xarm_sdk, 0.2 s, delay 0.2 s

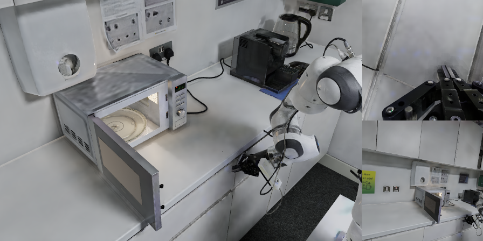R 514 -68 -78, 71 39 -58, 52 27 81, 0. Camera -11 796 879, 56 -58 -58, -72 -69 0
arm.set_servo_cartesian([514.2, -67.6, -78.3, 125.6, -0.5, 118.1])
arm.set_gripper_position(0)

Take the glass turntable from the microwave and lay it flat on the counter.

arm.set_servo_cartesian([482.9, -54.4, -1.6, 125.1, 0.0, 118.6])
arm.set_gripper_position(1)
